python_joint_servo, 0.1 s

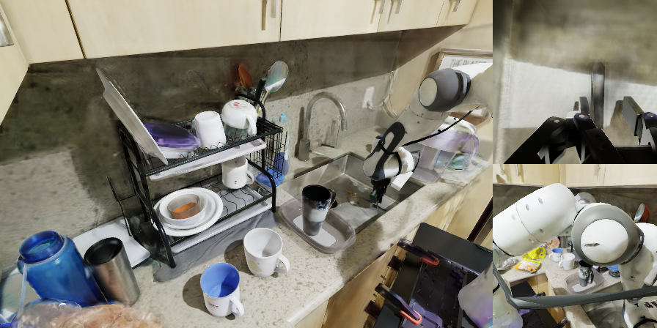R joints -47 58 -5 -103 -10 159 -34, 353 -480 24, -13 -7 -99, 10 99 -9, 40. Camera 219 598 791, 56 -65 -52, -76 -65 -1
arm.servo_j([-0.813, 1.010, -0.090, -1.789, -0.180, 2.774, -0.597])
arm.gripper.move(0.040)

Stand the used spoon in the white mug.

arm.servo_j([-0.810, 1.059, -0.094, -1.738, -0.174, 2.792, -0.583])
